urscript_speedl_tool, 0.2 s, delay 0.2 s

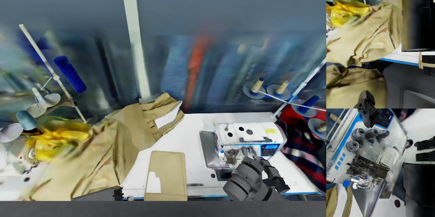R 419 723 251, 8 25 97, 33 -92 21, 116, tips -104 -17 160, -175 -140 145, -155 -165 147, -51 -80 43, -35 -101 41. L -232 701 61, -51 85 17, 49 12 87, 139, tips -106 17 159, -183 167 132, -160 190 133, -47 83 40, -29 104 40. Base. Camera 852, 0 76 65, 100 0 0

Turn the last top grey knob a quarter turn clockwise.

speedl(in_tool([0.158, 0.033, -0.002, -0.13, -0.05, -0.58]), a=5) # right
rq_move(76) # right
set_thumb([0.000, 0.000, 0.000]) # right
set_index([0.000, 0.000, 0.000]) # right
set_middle([0.000, 0.000, 0.000]) # right
set_ring([0.000, 0.000, 0.000]) # right
set_little([0.000, 0.000, 0.000]) # right
speedl(in_tool([0.000, 0.000, 0.000, 0.00, 0.00, 0.00]), a=5) # left
rq_move(46) # left
set_thumb([0.000, 0.000, 0.000]) # left
set_index([0.000, 0.000, 0.000]) # left
set_middle([0.000, 0.000, 0.000]) # left
set_ring([0.000, 0.000, 0.000]) # left
set_little([0.000, 0.000, 0.000]) # left
set_base([0.000, 0.000, 0.00])
